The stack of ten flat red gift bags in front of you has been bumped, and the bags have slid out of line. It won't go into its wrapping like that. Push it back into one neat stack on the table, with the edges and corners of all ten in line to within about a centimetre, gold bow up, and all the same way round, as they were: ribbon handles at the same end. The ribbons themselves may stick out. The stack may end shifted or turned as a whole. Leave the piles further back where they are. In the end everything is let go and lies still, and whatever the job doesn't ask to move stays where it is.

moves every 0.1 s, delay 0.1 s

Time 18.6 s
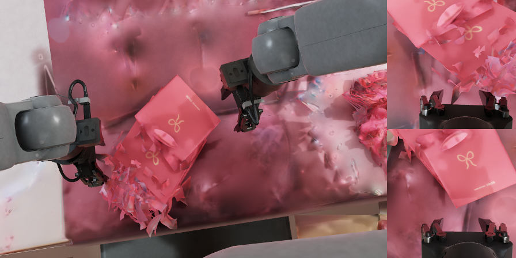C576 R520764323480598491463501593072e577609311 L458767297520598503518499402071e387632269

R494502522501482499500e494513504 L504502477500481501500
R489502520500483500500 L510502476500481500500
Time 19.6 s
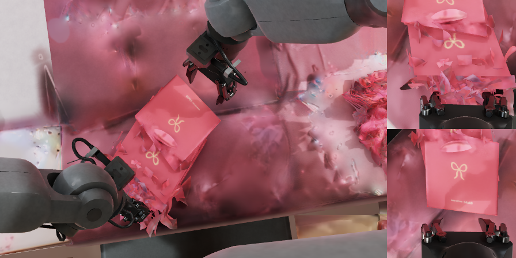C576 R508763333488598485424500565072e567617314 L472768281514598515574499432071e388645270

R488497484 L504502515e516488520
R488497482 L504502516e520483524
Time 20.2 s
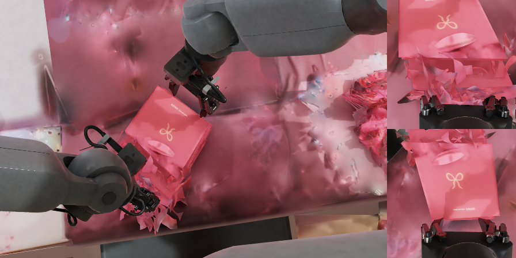C576 R499760325488598485424500565072e569618314 L477769286515598514574498433071e396641279

R494499487 L498500512
R495499490 L498501509
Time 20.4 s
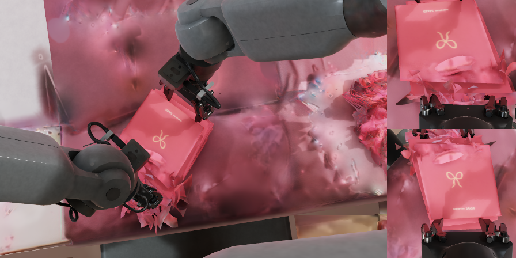C576 R497759322487598485424500565072e569619314 L478769288515598514574498432071e400638283

R497500494e507509500 L498501507e509491508
R500500497e511511500 L498500506e510489509
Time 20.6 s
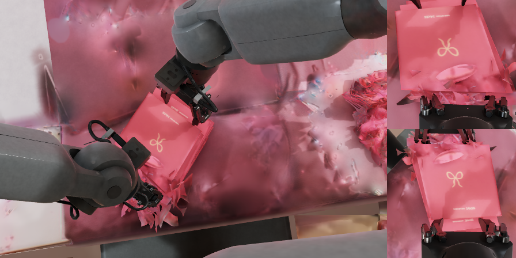C576 R495758321488598485424500565072e569620314 L478769288514598514574499433071e401637284

R509500508 L496500505
R517498519 L496500505
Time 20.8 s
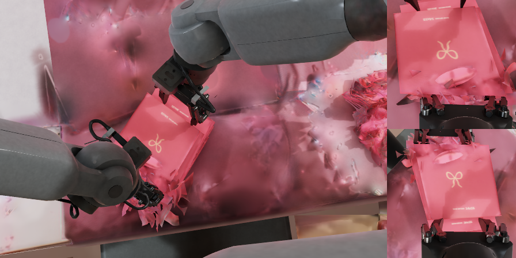C576 R495758321487598484423500564072e571621314 L478769288514598514574499433071e403635285

R522499529 L497501504
R523501530 L497501504
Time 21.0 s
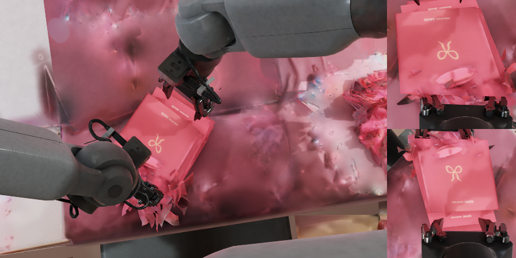C576 R498757325487598484423500564072e573621314 L478769289514598514574499433071e403635285

R521503526e513508499 L497500503e506493505
R517503519e512510499 L498500502e506493505
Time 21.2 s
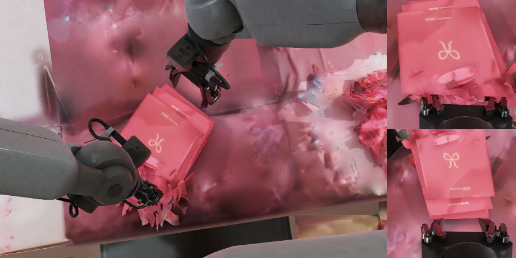C576 R501757331487598484423500564072e574622314 L478769289514598514574499433071e403635286

R512505512
R511505510
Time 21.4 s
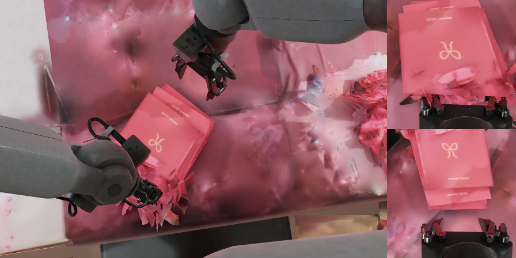C576 R503757334487598485423500564072e576623313 L477769290514598514574500433071e404633286

R510506509
R510505508
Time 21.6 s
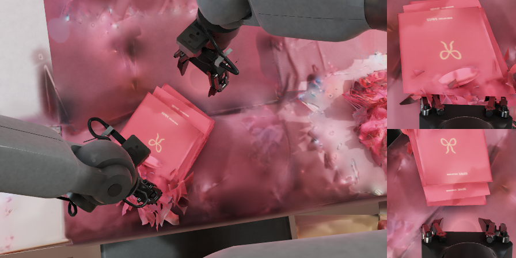C576 R504758336487598485424500564072e577624313 L477769290514598515574500433071e404633286

R510505506
R509505505
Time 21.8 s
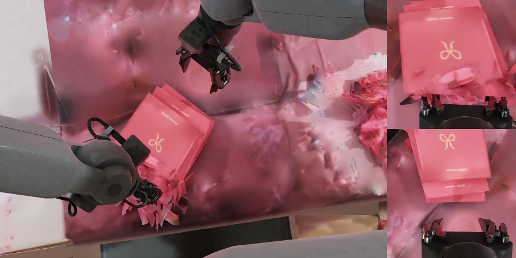C576 R505758338487598485424500565072e577625314 L477769290514598515574500433071e404633286

R508505504 Le505495504
R508505503e506508499 Le505495504
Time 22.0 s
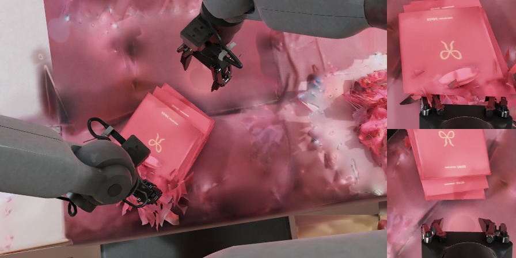C576 R506759339487598485424500565072e577625314 L477769290514598515574500433071e405633287

R508504504e506508499
R506504502
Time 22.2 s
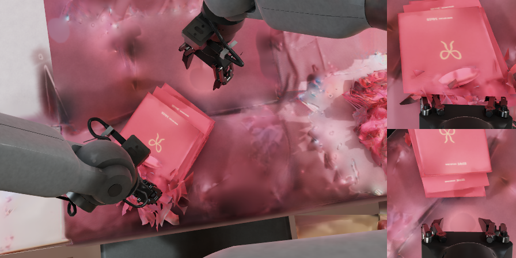C576 R507759340487598485423500564072e577626313 L477769290514598515574500433071e405632287

R505503501
R505503499
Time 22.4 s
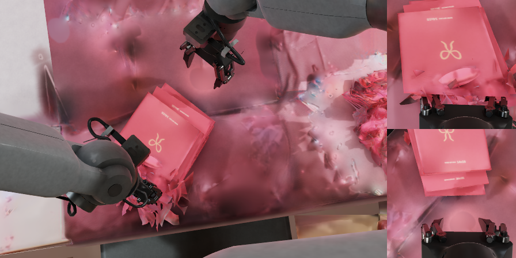C576 R507759340487598485424500565072e578627313 L477769290514598515574500433071e405632287

R504502499
R504502499
R504502499
R504502499
R503502499
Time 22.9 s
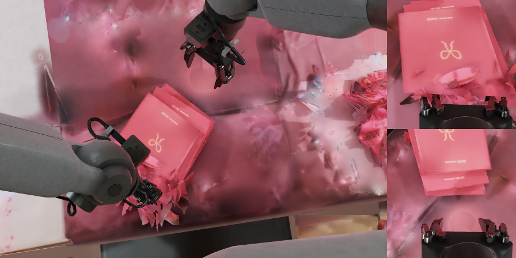C576 R507759341487598485424500565072e578627313 L477769290514598515574500433071e406632288

R503502499
R502501499
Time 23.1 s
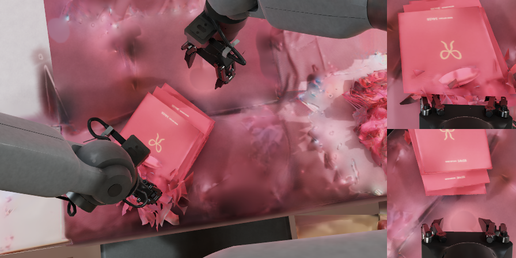C576 R508760340487598484424500565072e578627313 L477769290514598515574500433071e406632288

hold
hold
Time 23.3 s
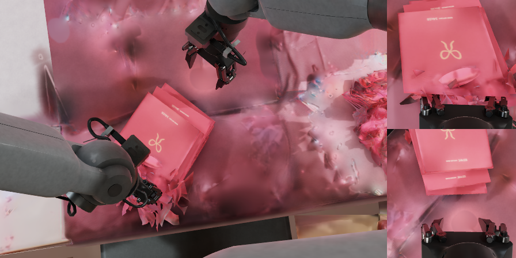C576 R508760340488598484424501565072e578627313 L477769290514598515574500433071e406632288

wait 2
R495511493500502500500
R491522486500504500500
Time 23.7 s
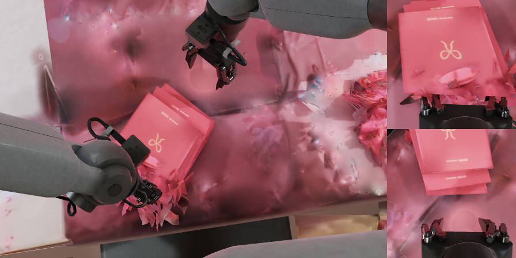C576 R508760340488598485425500566072e578628313 L477769290514598515574500433071e406632288

R488525479
R488521480
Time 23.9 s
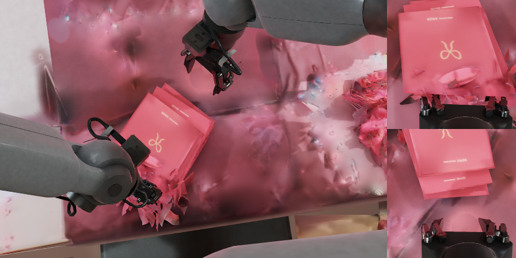C576 R506765338487598486427500568072e577630314 L477769290514598515574500433071e406632288

R489513484
R491507486
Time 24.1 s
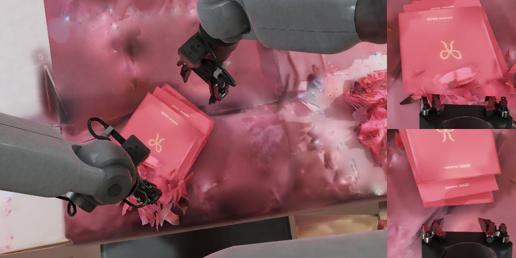C576 R505769334487598485427501568072e576633314 L477769290514598515574500433071e406632288

R491503488e502508499
R491502488e503508499 L501500501
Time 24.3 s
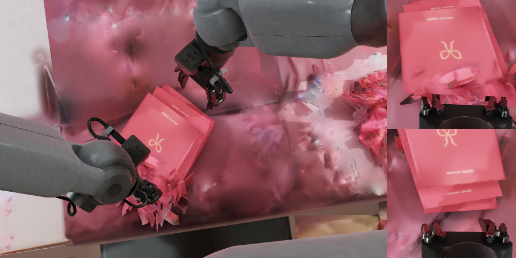C576 R503770332488598485427501568072e576634314 L477769290514598515574500433071e406632288

R490501487 L502500503
R492501489 L503500505
